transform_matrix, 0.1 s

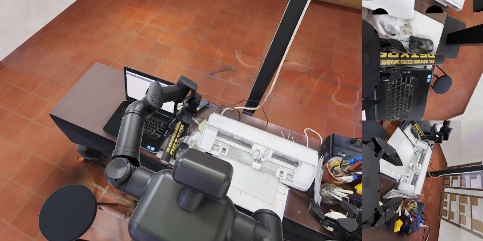R 265 -453 274, 74 31 -59, 39 -92 1, 108. L 399 234 41, -39 21 -90, -8 96 26, 49. Camera -123 -32 1135, 48 21 -85, 41 -91 0
right matrix: 0.545 0.386 0.744 0.265 0.233 -0.923 0.308 -0.453 0.805 0.005 -0.593 0.274; gripper: 0.108
left matrix: -0.917 -0.079 -0.390 0.399 -0.172 0.962 0.212 0.234 0.359 0.261 -0.896 0.041; gripper: 0.049

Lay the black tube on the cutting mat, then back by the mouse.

left matrix: -0.918 -0.076 -0.390 0.399 -0.170 0.962 0.213 0.234 0.359 0.262 -0.896 0.038; gripper: 0.032
